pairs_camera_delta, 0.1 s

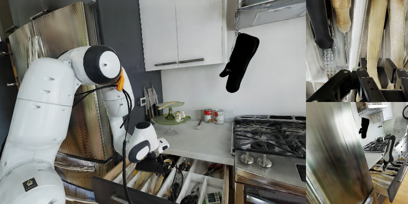R 40 394 828, 25 85 45, -91 6 40, 31. Camera 454, -9 -98 -17

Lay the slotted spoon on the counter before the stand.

position x=+4 y=+12 z=+8 rotation rx=+0.1 ry=+0.1 rz=+0.1
